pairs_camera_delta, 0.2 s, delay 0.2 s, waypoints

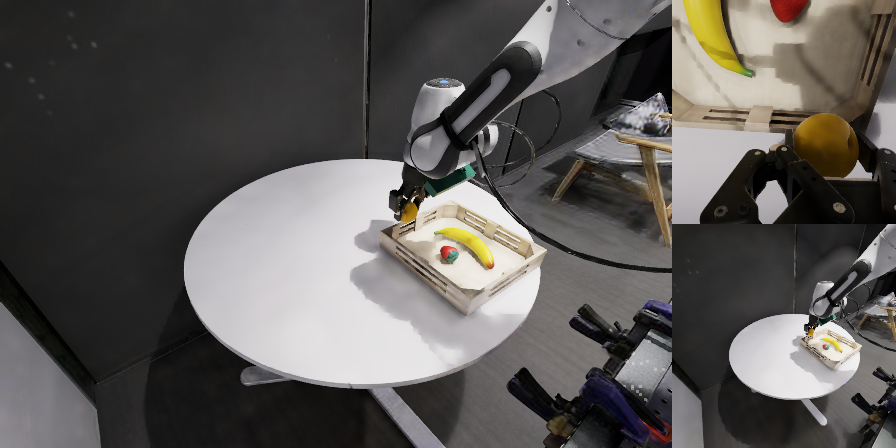R 188 -29 879, -6 71 70, -82 37 -44, 57. Camera 588, -4 -82 -57

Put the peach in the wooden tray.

position x=+23 y=+19 z=-2 rotation rx=-0.8 ry=-1.8 rz=-0.1 grip=-40
